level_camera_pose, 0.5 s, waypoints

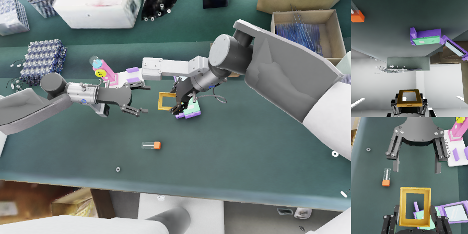R -109 548 254, -60 80 4, 6 0 100, 55. L -194 537 260, 96 26 -6, 6 0 100, 70. Camera 737, -17 92 34, 98 18 0
R473637313440580504506500600055 L452634315596526494506500600070

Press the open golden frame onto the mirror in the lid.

R473637314440580504506500600043 L455636315597525495505501600070
